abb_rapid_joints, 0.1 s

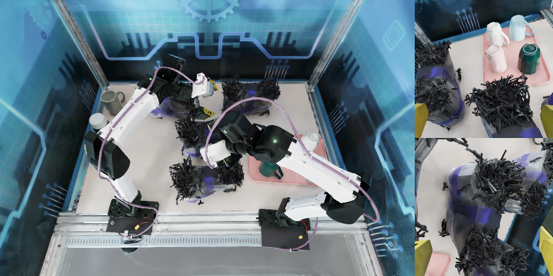R joints 64 74 86 -60 12 -70, 180 -22 300, 46 49 -74, 60 44 66, 92. L joints -25 97 100 -47 49 51, 330 5 324, 10 -88 -47, -97 2 -24, 92. Camera -197 -9 963, 50 3 -86, 7 -100 0
T_ROB_R: MoveAbsJ [64.0,74.3,85.7,-60.4,11.8,-69.8], vmax, fine, tool0;
T_ROB_R: g_MoveTo 91.8;
T_ROB_L: MoveAbsJ [-25.2,97.4,100.4,-46.9,49.1,50.8], vmax, fine, tool0;
T_ROB_L: g_MoveTo 92.5;

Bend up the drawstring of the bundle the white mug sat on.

Stop;
